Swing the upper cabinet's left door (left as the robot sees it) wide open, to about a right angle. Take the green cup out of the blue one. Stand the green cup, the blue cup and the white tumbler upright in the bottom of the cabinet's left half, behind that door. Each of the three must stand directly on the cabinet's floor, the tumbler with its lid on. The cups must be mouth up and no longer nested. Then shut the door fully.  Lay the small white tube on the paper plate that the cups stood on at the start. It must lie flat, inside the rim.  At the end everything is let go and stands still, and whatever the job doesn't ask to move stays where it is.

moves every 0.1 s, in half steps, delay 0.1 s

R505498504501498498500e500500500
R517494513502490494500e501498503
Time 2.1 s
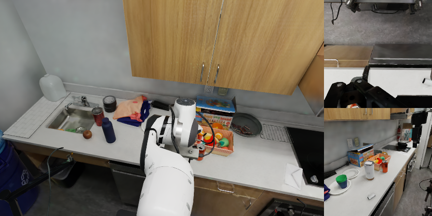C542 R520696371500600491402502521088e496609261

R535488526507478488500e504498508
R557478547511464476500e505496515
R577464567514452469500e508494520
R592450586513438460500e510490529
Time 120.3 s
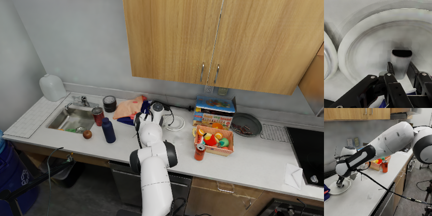C542 R480775503485591539406500466026e491680366

R499504504500502500535
R499504504500502500535
R499504504500502500527
R503478491500502500518
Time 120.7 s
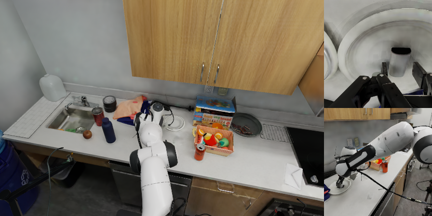C542 R480775503485591539406500466052e491679366

R508450479500502500510
R514410463
R518378447
R514378439
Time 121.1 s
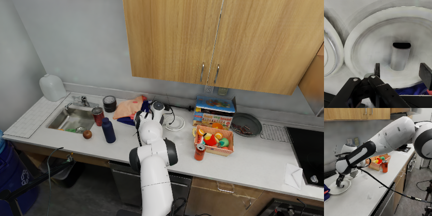C542 R481769503486591540406500466061e491673365

R512390434
R508432445
R505468459
R503494474
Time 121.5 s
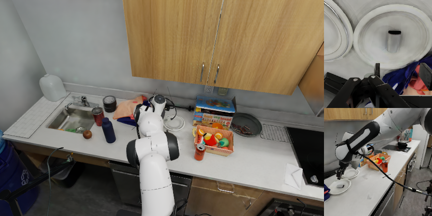C542 R483753497485591539406500466061e491656360

R503506486
R502506494
hold
R501496503
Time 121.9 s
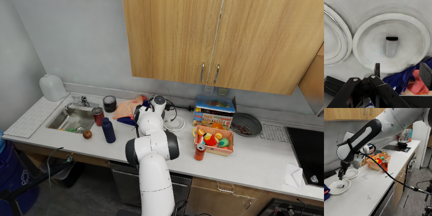C542 R483754493486591539406500466061e490653359

R502492505
R502492505
R501496503
hold
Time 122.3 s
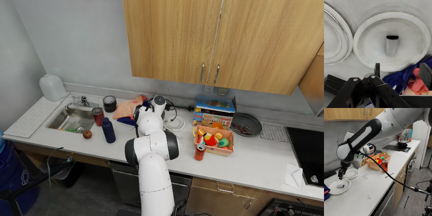C542 R483753494486591540406500466061e490653359

hold
hold
hold
hold
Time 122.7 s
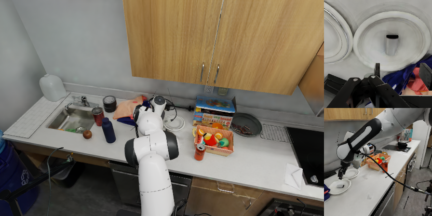C542 R483753494486591540406500466061e490653359

hold
hold
hold
hold
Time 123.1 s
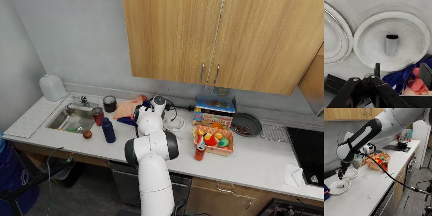C542 R483753494486591540406500466061e490653359

hold
hold
hold
hold
